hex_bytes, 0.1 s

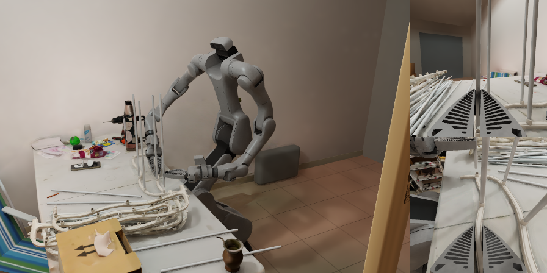R -281 922 1900, 18 71 -68, -96 0 -26, 15. L -203 823 1685, -100 0 -9, -9 0 100, 9. Base. Camera 941, 0 34 94, 100 0 0

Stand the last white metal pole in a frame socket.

800800800800800800EDD7EF7FA809800800800FFF800800800
